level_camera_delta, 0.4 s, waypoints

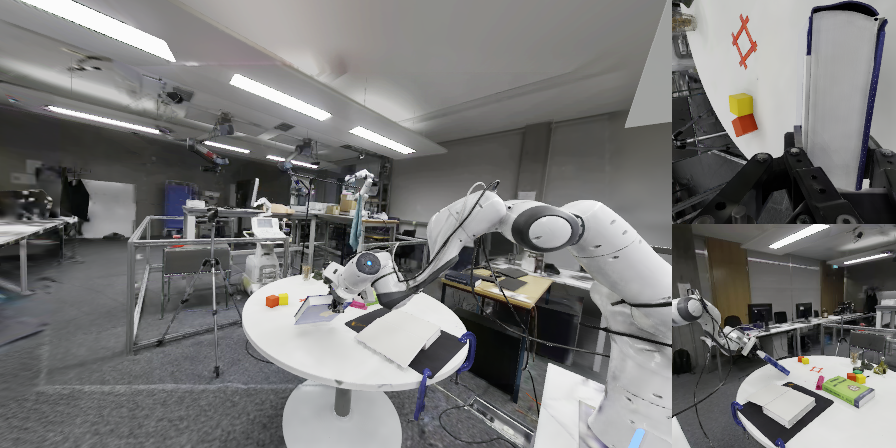R 6 362 830, -28 65 71, 24 76 -60, 39. Camera 547, 1 7 100, 100 -8 0

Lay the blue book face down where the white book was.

R510522492508497503461
